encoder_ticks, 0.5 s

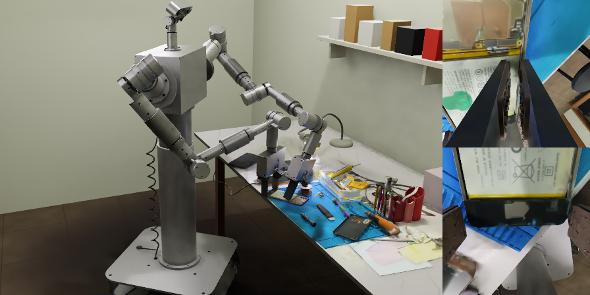R joints 137 -116 -99 -73 9 110 58, 436 -39 18, 0 -1 -100, -29 -96 1, 78. L joints 4 125 -84 -14 -43 86 -32, 517 -89 25, -33 -22 -92, -20 -93 29, 6. Torso joints 142. Base. Camera 781 -1786 839, -28 90 -34, 95 30 0
3604,725,918,1215,2152,3296,2709,78,2097,3473,1097,1884,1559,3021,1683,6,142,0,0,2048

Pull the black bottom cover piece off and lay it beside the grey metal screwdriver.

3606,729,914,1216,2157,3295,2712,73,2097,3473,1096,1889,1559,3019,1686,5,142,0,0,2048
